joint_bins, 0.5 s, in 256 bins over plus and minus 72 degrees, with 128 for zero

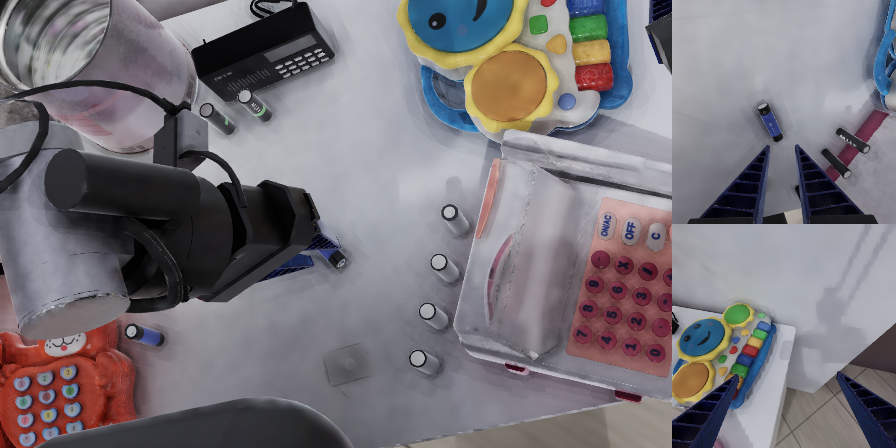R joints -17 -47 -29 -132 -60 91 -82, 436 -326 152, 78 20 -59, 25 -97 0, 103. L joints -115 62 -101 -119 101 46 -4, 329 27 45, 13 -31 -94, 22 -92 33, 29. Camera 93 -200 835, 30 24 -92, -16 -94 -30

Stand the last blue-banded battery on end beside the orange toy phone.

128 128 128 128 128 128 128 255 131 115 135 153 149 152 134 73
